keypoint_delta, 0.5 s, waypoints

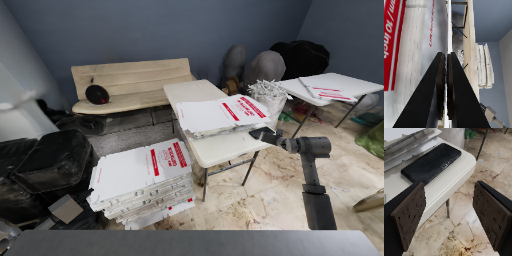R 440 495 510, 37 59 72, 89 0 -46, 44. L -613 796 369, 52 8 85, 7 -100 4, 1. Base. Camera 603, 0 63 77, 100 0 0

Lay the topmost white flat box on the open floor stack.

R500501500504498498496498502 L500500500502469501498531499 B500500500
